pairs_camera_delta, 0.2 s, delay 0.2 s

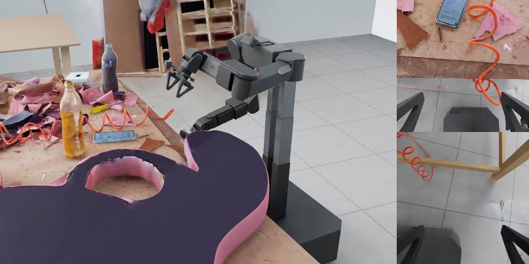R -67 106 2687, -52 84 18, -51 -47 72, 99. L -105 -174 2097, -51 85 12, -46 -39 80, 99. Base. Camera 892, 0 -90 -43

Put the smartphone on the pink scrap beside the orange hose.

R: position x=+0 y=+0 z=+0 rotation rx=-0.1 ry=+0.0 rz=+0.0 | L: position x=+0 y=+0 z=+0 | base forward=+20 left=-3 turn_left=+0.0
